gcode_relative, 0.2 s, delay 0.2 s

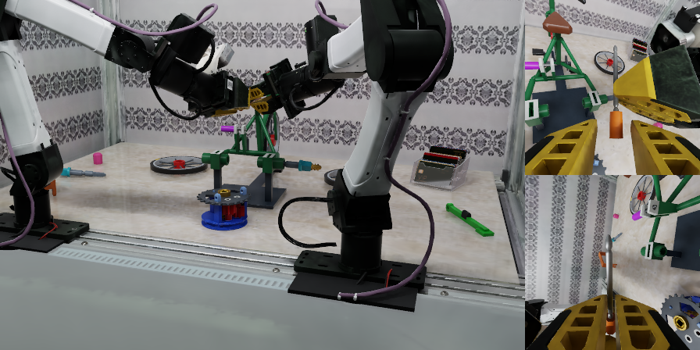R 230 -53 233, 32 88 -34, 12 -40 -91, 4. L 196 -32 224, 79 -45 -41, -32 -88 34, 27. Camera -865 -412 398, 92 29 -27, 30 -95 1

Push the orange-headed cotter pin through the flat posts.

T1 G91 G1 X0.0 Y0.0 Z0.0 A0.0 B0.0 C0.0 S0.0
T2 G91 G1 X-0.1 Y0.1 Z0.5 A0.0 B0.0 C0.0 S26.9
